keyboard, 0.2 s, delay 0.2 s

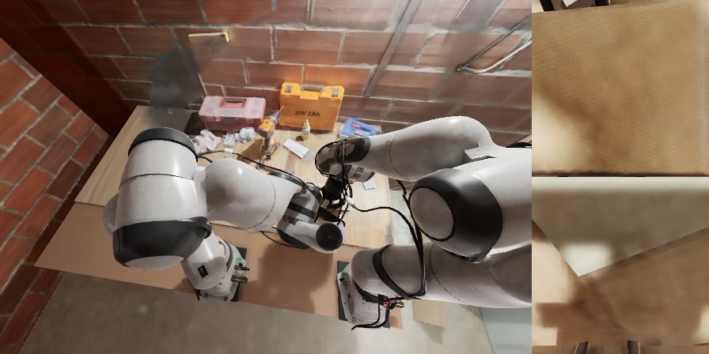R 187 849 330, -29 87 -41, 85 4 -53, 26. L 129 867 225, 2 96 27, 81 14 -57, 41. Camera 929, -6 86 51, 100 7 0

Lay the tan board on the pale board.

R> d14 w11 e7 x1 L> d7 w18 e7 x1
